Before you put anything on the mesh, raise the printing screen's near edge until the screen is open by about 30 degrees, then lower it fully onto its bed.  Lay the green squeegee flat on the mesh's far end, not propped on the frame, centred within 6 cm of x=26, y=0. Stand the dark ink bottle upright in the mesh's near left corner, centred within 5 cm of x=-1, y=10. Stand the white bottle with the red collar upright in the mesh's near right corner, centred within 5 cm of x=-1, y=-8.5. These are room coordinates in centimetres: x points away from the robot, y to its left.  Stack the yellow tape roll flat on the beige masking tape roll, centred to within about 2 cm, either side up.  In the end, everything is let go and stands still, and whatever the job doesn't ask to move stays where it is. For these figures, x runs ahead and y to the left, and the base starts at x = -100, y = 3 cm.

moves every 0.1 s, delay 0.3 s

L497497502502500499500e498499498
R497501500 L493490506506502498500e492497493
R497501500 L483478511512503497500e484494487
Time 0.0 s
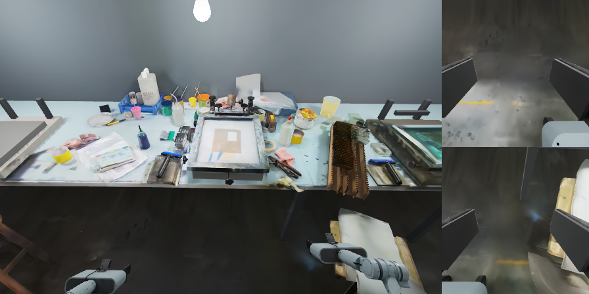C540 R600722354502580560600498499088e603654220 L394731336501581559600501498088e386653203 E500540

L473464516517503497500e478491482
L465453516519503498500e475489480
L461445515521502499500e475488480
L462444512520500501500e478488482
L469453507516500501500e482490486
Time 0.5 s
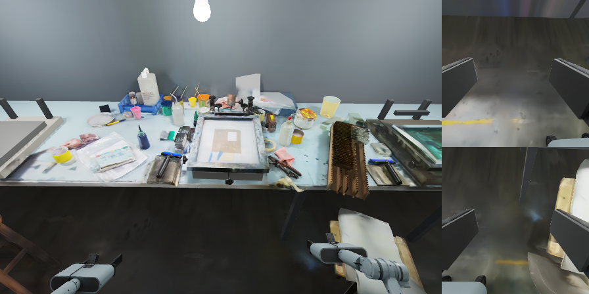C540 R600721354502580560600498499088e603654220 L385717343507566575600497494088e380650198 E500540

L482471503510500501500e488493491
L494490500503500501500e495497496
L502501499
L503502499
L503502499
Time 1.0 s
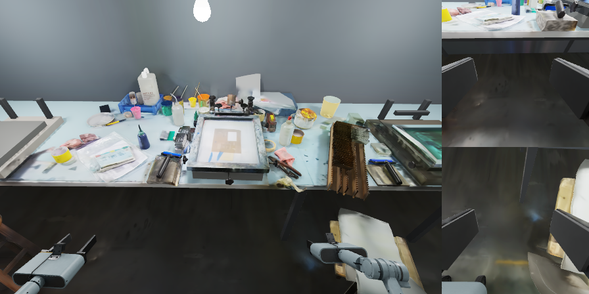C540 R600721354502580560600498499088e603654220 L368693349506542591600500494088e370646191 E500540

L503502499
L503502499
L502502499
hold
hold
hold
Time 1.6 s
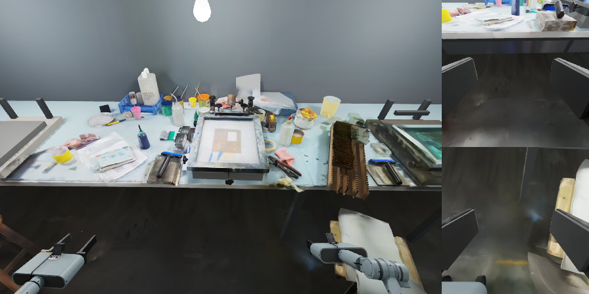C540 R600721354502580560600498499088e603654220 L368693349506542591600500493088e370645191 E500540

R495497499500498500500e501500499
R483488495498492501500e503500499
R465476489497484502500e507499498
R449465481497477502500e510499496
R435457469497469502500e512498495
R426449455498462503500e513498495
R423444440500457503500e514498494
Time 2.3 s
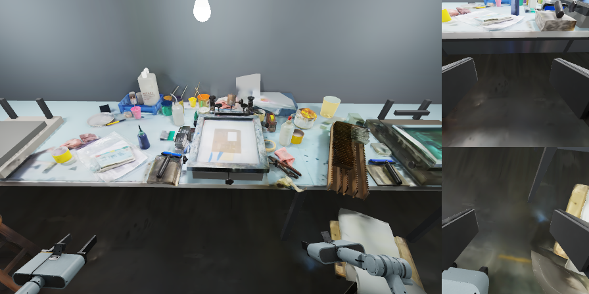C540 R589714351490582557599500516088e604654219 L369693348506542591600500493088e370645191 E500540

R426444426502454503500e515497493
R435447417503454502500e514497494
R449453414504456502500e513497495
R464460421505461502500e511497495
R479471437504470502500e508498496
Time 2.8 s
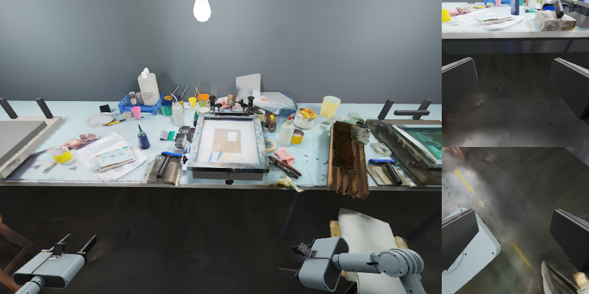C540 R550687320451581532559504581088e611653217 L369693348506542591600500493088e370645191 E500540

R489484462502482501500e505499498
R497495486501494500500e502499500
R499499498
hold
hold
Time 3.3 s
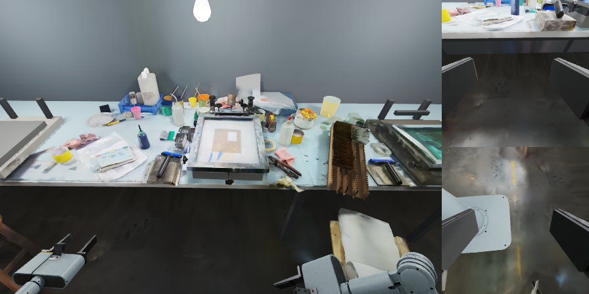C540 R535672289439579505509500600088e615652215 L369693348506542591600500493088e370645191 E500540

hold
B505500500
B510499500
B515499500
B518499500
B520498500
B520498500
B520498501
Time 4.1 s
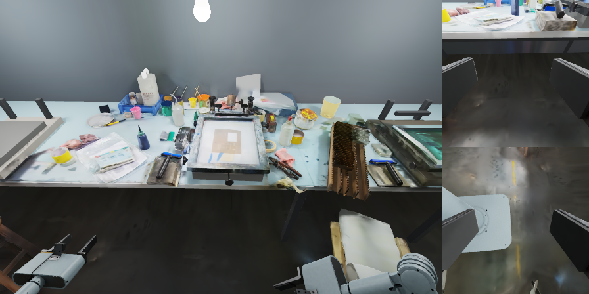C540 R535672289439579505508500600088e615652216 L369693349506542591600500493088e370645191 E500540

B520498501
B520498500
B520498500
B520497501
B519497501
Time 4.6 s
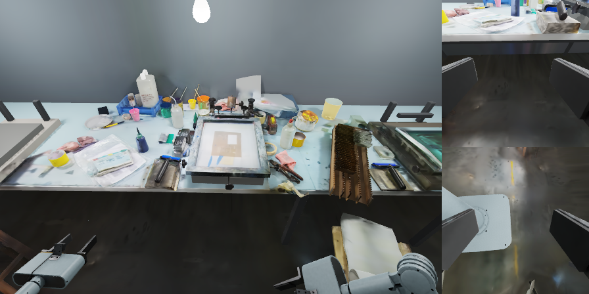C539 R540666290439579505508500600088e621646217 L373688349506542591600500494088e376639191 E500540

B519497500
B519498501
B520498501
B520498500
B520498500
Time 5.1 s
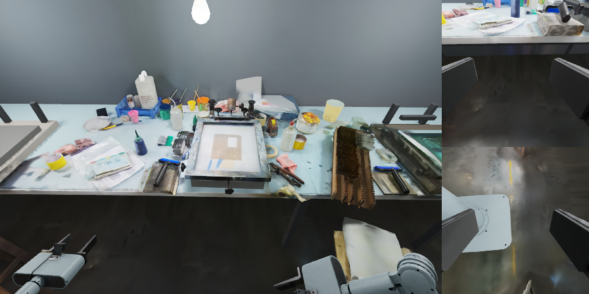C540 R542668288439579505507500600088e623649215 L375690346505542591600500494088e378642188 E500540

B520498501
B519497501
B519497501
B519497501
B520498501
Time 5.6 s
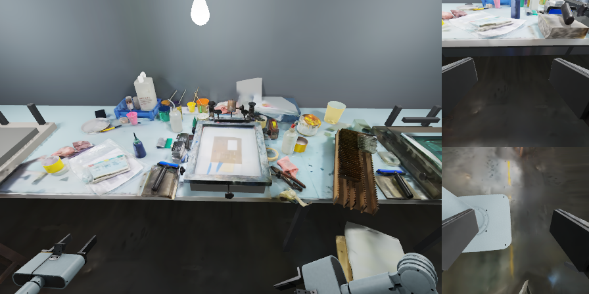C540 R540669288439579505508500600088e620649215 L373691347506542591600500494088e375643189 E500540

B520498500
B520498500
B520498501
B520498501
B520498501
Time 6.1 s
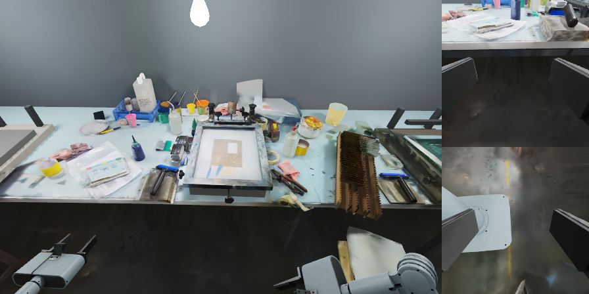C540 R540668292439579505508500600088e620649220 L373690351506542591600500494088e375642193 E500540

B520497501
B520497500
B519497501
B519498501
B519498500
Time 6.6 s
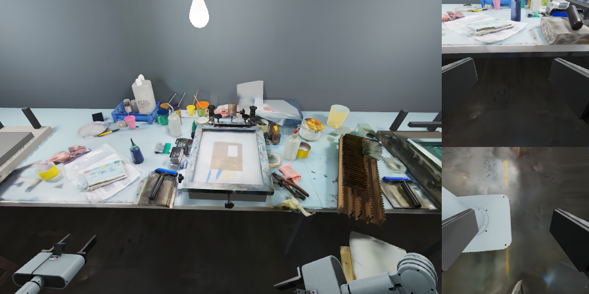C540 R539668291439579505507500600088e620648218 L372690349505542591600500494088e374642192 E500540

B520498500
B520498501
B520498501
B520497501
B520497500
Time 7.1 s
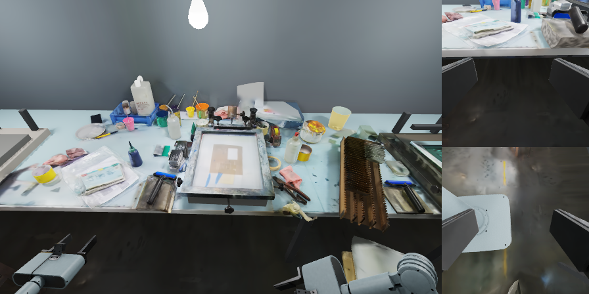C539 R541668291439579505508500600088e621648218 L374689350506542591600500494088e376641193 E500540

B520497500
B520498501
B520498501
B519498500
B519498501
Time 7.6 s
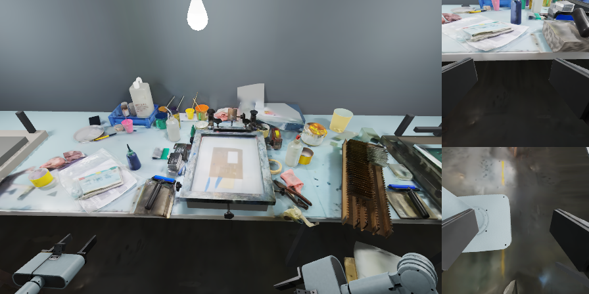C540 R536671287439579505507500600088e617651215 L369693346505542591600500494088e372645188 E500540

B519498501
B520497501
B520497501
B520497501
B520498500
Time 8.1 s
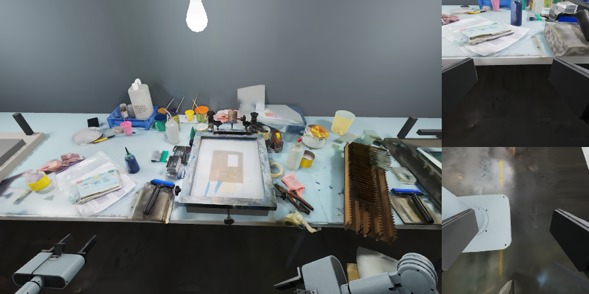C540 R540670287439579505508500600088e621650214 L373691346506542591600500494088e376643188 E500540

B520498500
B520498501
B520498501
B519497501
B519497500
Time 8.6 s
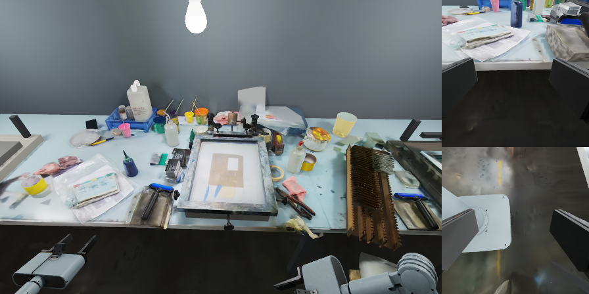C540 R542670289439579504506500600088e623650218 L374691345504542591600500496088e379643188 E500540

B519497501
B520498501
B520498500
B520498500
B520498501
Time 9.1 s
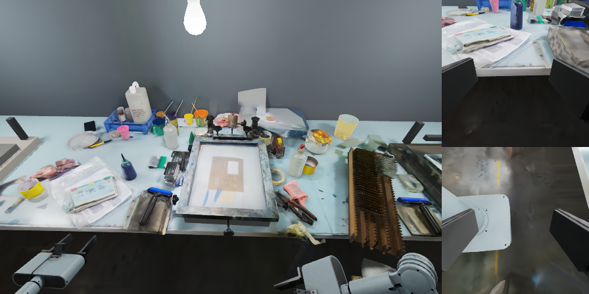C540 R539667291439579504507500600088e620648219 L371689348505542591600500495088e375641191 E500540

B519498501
B519498501
B519498501
B520497501
B520497500
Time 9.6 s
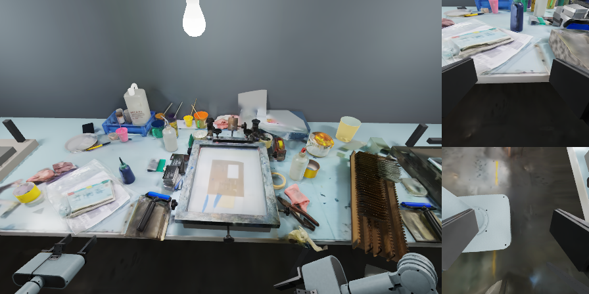C540 R541670293439579505507500600088e621651220 L373692351505542591600500494088e376644193 E500540

B520497500
B520498501
B520498501
B520498501
B520498500
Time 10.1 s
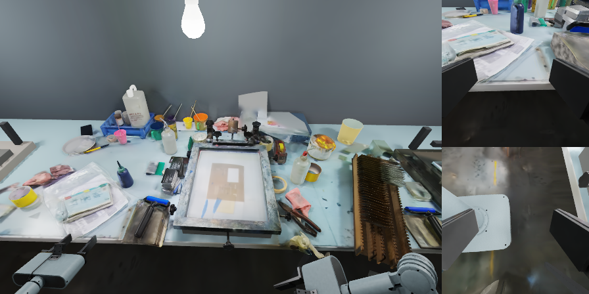C540 R541669290439579504507500600088e622649218 L373691348505542591600500495088e377643190 E500540

B519497500
B519497501
B519497501
B520498501
B520498501
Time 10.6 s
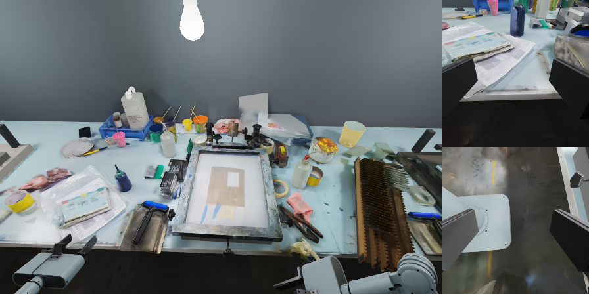C540 R539671288439579505507500600088e619651216 L372693347506542591600500494088e374645189 E500540

B520498501
B520498500
B520498500
B520498501
B520497501
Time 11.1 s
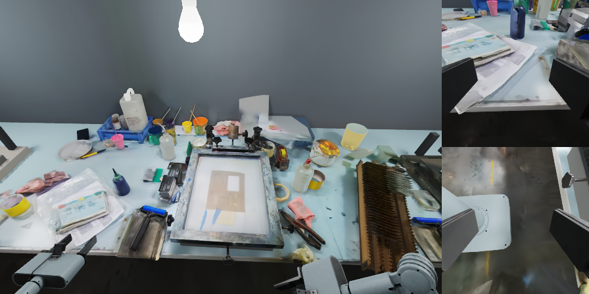C539 R538667292439579504507500600088e620647220 L371688349505542591600500495088e375640192 E500540

B519497501
B519497500
B519498500
B519498501
B520498501
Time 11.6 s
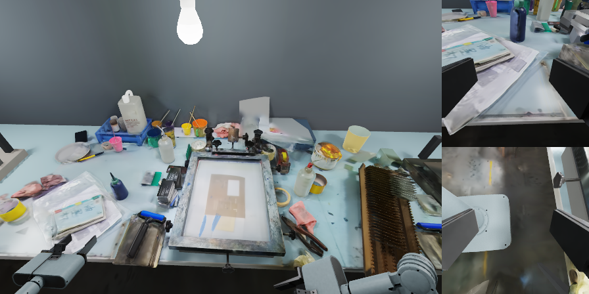C539 R540668288439579504507500600088e621648217 L372689346505542591600500495088e376641188 E500540

B520498501
B520497500
B520497500
B520497501
B520498501
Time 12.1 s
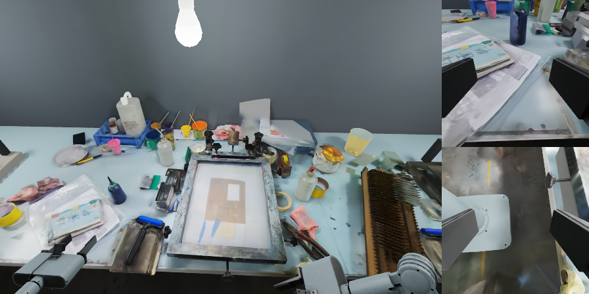C540 R544671292439579506509500600088e623651218 L377692353507542591600500493088e378644195 E500540

B520498501
B520498501
B519498500
B519498500
B519497501
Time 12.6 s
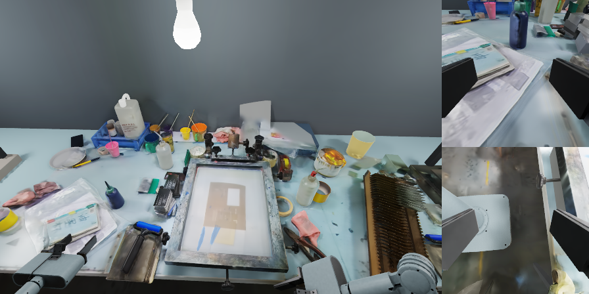C540 R538667286439579505508500600088e618648213 L371689347506542591600500493088e372641189 E500540

B520497501
B520497501
B520498501
B520498500
B520498500
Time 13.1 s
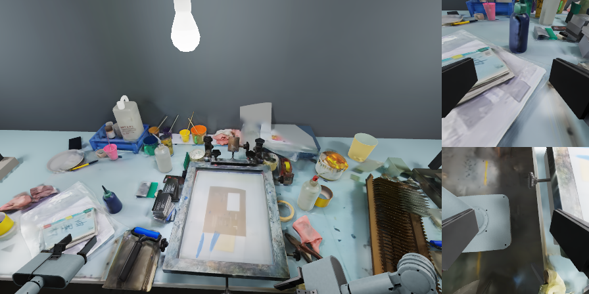C540 R540669288439579504507500600088e621649216 L372690346505542591600500494088e376642188 E500540

B520498501
B519497501
B519497500
B519497501
B520498501
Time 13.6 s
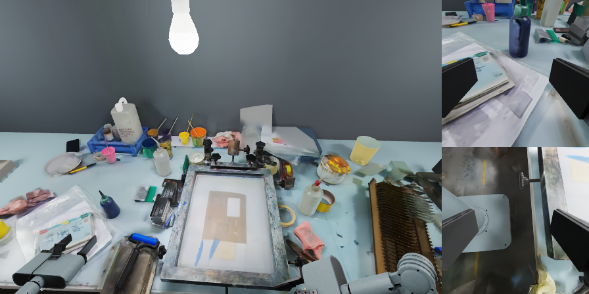C540 R539669290439579505507500600088e620649218 L371691348505542591600500494088e375643190 E500540

B520498500
B520498500
B520498501
B520498501
B520498501
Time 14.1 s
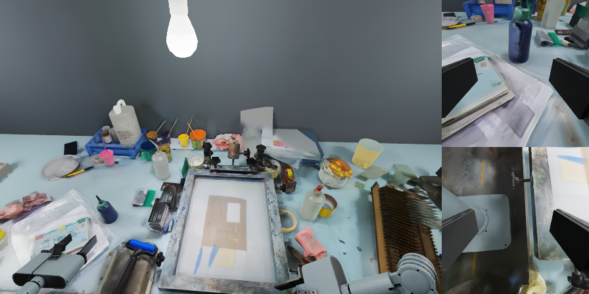C540 R536671289439579505507500600088e617652217 L369693347505542591600500494088e372645189 E500540

B520497501
B519497501
B519497500
B519498500
B520498501
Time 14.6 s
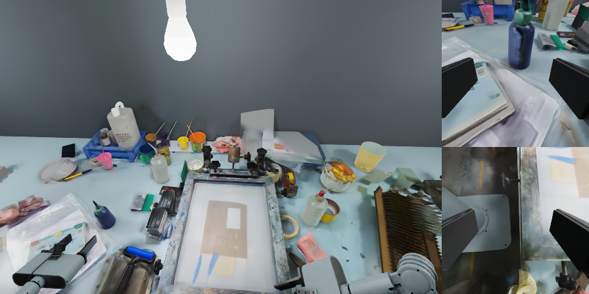C540 R537671288439579505508500600088e617651215 L371693348506542591600500493088e372645191 E500540

B520498501
B520498501
B520497500
B520497500
B515498500
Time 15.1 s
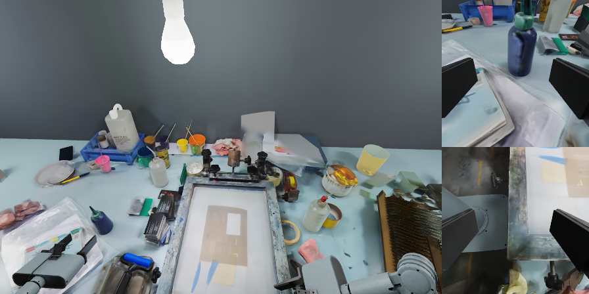C540 R539668288439579505507500600088e620648216 L372689346505542591600500494088e375641188 E500540

B510498500
hold
hold
hold
hold
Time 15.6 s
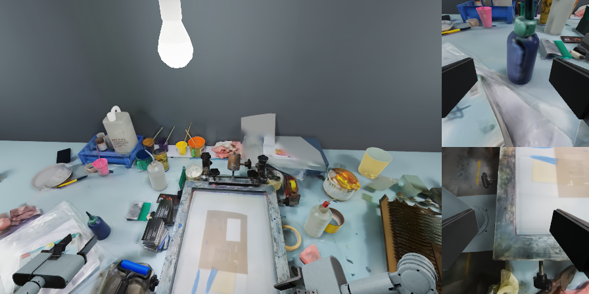C540 R539669289439579504507500600088e621649217 L372691346505542591600500495088e376643189 E500541

E490606
E490606
E496564
E500516
hold
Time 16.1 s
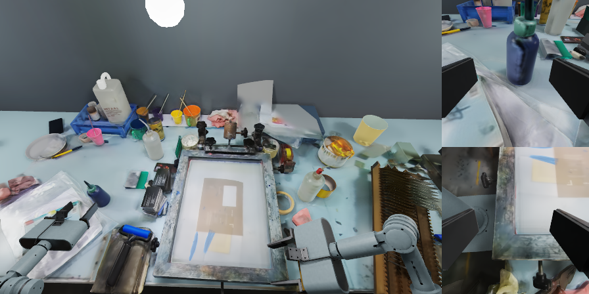C548 R539665288439579503505500600088e621646217 L371687343504542591600500496088e377639185 E499549

hold
R497503498500500500495
R494507496500500500495
R492509494500500500492
R491509494500500500493
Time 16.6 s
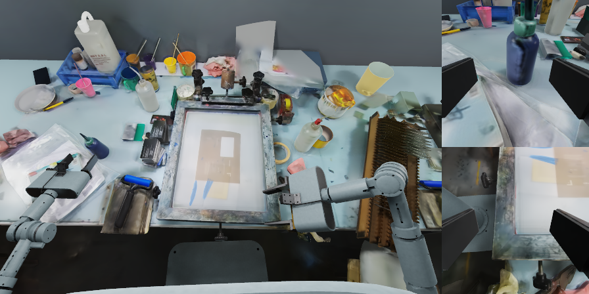C561 R538663289439579503505500600088e620643218 L369685343503542591600500496088e376637186 E498561

R491509495499500500493
R492509495499500500495
R492509495500500500493
R492509495500500500495
R491510496500500500494
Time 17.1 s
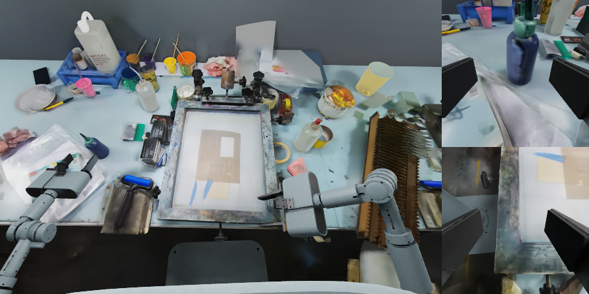C561 R534667287439579504505500600074e619644215 L369685343503542591600500496088e376637186 E498561

R491510497500499500495
R492510498500499500493
R492510499500500500495
R492509499500500500495
R493509500
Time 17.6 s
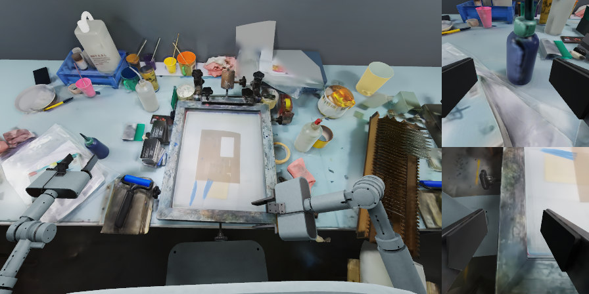C561 R530673285439579503505499600063e617644212 L369685343503542591600500496088e376637186 E498561

R495507500499500500489
R496504499499500500489
R498502500500500500489
R500501500500500500489
R500500500500500500489
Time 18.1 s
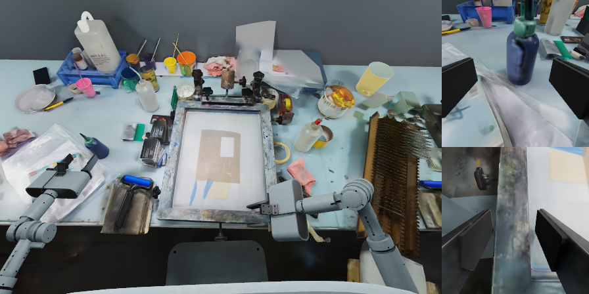C561 R526677285439579503505500600049e615644211 L369685343503542591600500496088e376637186 E498561

R500500500500500500489
R500495500499500500489
R500490500498500500495
R500480501496500500495
R500473501494500500495
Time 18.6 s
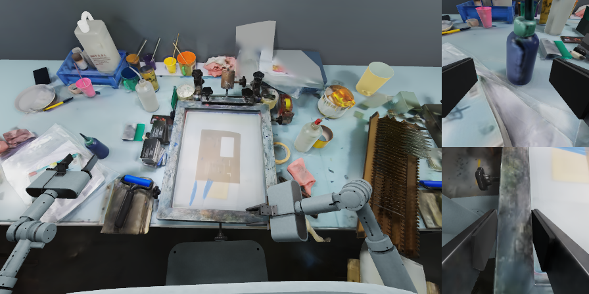C561 R526677284439579503504500600038e614644211 L369685343503542591600500496088e376637186 E498561

R499464503492500501505
R499458505491501501500
R499453507491501501500
R499451510490500501500
R499450512489500501500
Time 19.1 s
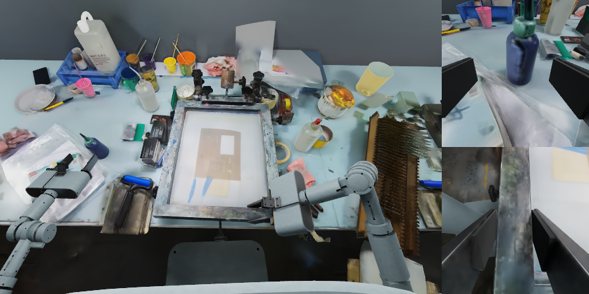C561 R526664285439579494504511599038e609645224 L369685343503542591600500496088e376637186 E498561

R498450514490500501500
R498451516490500501500
R499451517489500501500
R499454518490501501500
R499457519491501501500
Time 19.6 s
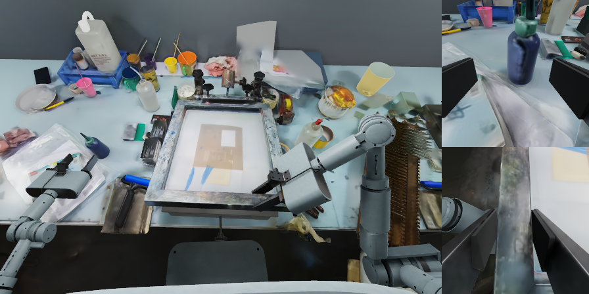C561 R526639289438576478504531595038e597642250 L370685343503542591600500496088e376637186 E498561

R499464517492500500500
R499470515493500500500
R499479511495501501500
R499486508497501501500
R500494504
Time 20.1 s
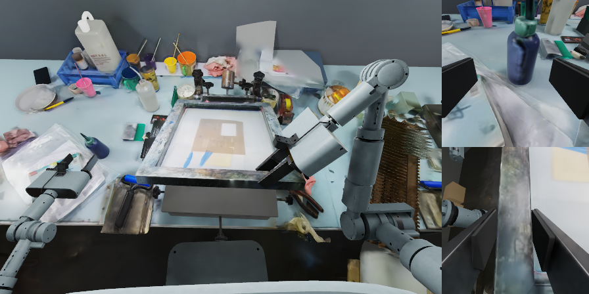C561 R527618297438570465504548588038e585633272 L369685343503542591600500496088e376637186 E498561

R500498501
hold
hold
R500505497501500500500
R500510495502500500500
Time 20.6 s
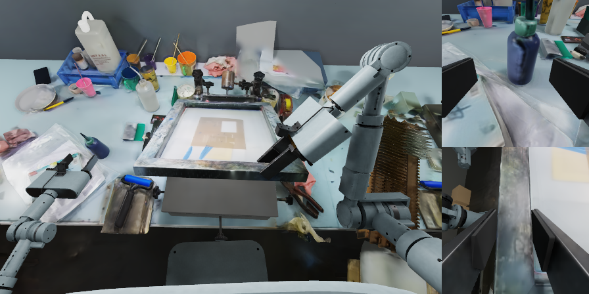C561 R527614300437568462504551586038e583629277 L369685343503542591600500496088e376637186 E498561

R500512494503500499500
R500513493503500499500
R500514493503500500500
R500510494
R500510495502500500500
R500512495504500500500
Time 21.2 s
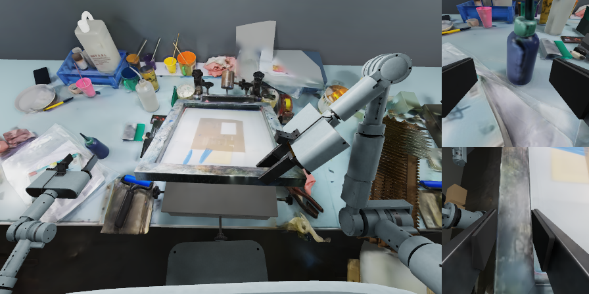C561 R526618297437570466504547588038e585632273 L369685343503542591600500496088e376637186 E498561

R500514493503500499500
R500514493503500499500
R500514494503500500500
R500510496
R500510496502500499500
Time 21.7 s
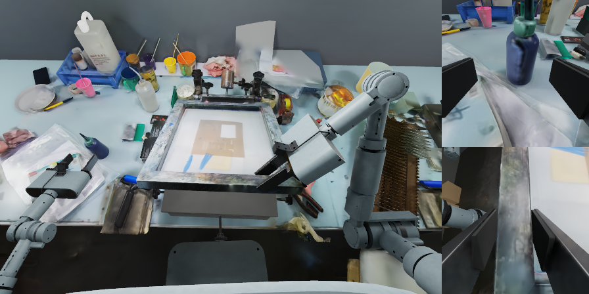C561 R526624295437571470504542591038e588636266 L369685343503542591600500496088e376637186 E498561

R500512495503500499500
R500514494503500500500
R500514494503500500500
R501515494503500499500
R501511496
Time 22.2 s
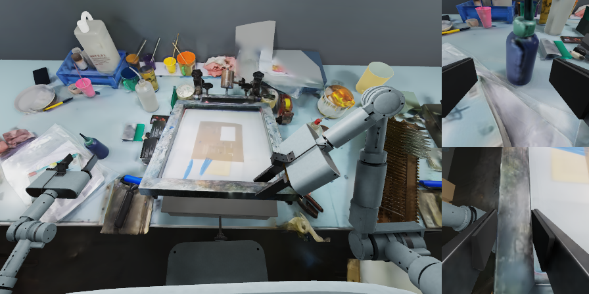C561 R526630292437573473504537593038e591639260 L369685343503542591600500496088e376637186 E498561

R500511496502500500500
R500512496503500500500
R500514495503500500500
R500514496503500500500
R501515495503500499500
